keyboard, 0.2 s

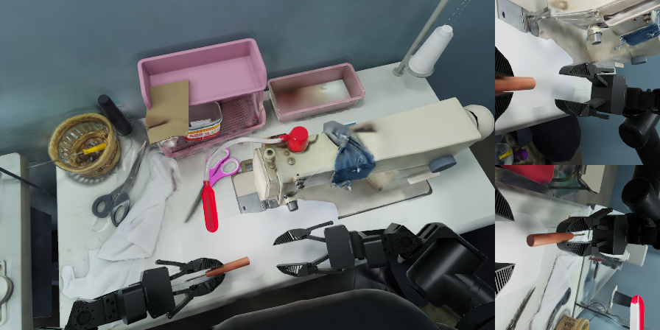R 67 647 84, -96 26 -10, -16 -23 96, 40. L -61 642 51, 88 37 32, 27 17 -95, 15. Camera 726, 0 91 40, 100 0 0

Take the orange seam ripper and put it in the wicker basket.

R> d49 r5 w10 k4 e6 l3 z7 L> a53 r8 s4 k5 q5 l1 x15
